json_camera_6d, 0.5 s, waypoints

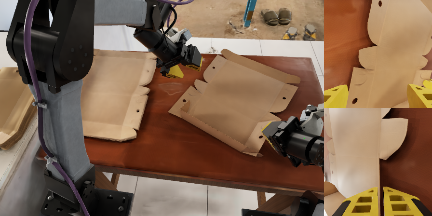R 268 62 562, -29 -16 94, 60 74 31, 1. L 79 -109 648, 70 47 54, 68 -18 -71, 59. Camera 542, -8 -58 -81
{"right": {"position": [0.268, 0.062, 0.562], "rotation": [0.746, -0.655, 0.118, 0.599, 0.738, 0.311], "gripper": 0.001}, "left": {"position": [0.079, -0.109, 0.648], "rotation": [0.231, -0.865, 0.446, 0.679, -0.185, -0.710], "gripper": 0.059}}

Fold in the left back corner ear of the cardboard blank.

{"right": {"position": [0.268, 0.062, 0.562], "rotation": [0.747, -0.655, 0.119, 0.598, 0.739, 0.310], "gripper": 0.000}, "left": {"position": [0.093, -0.110, 0.671], "rotation": [0.477, -0.785, 0.394, 0.552, -0.081, -0.830], "gripper": 0.060}}
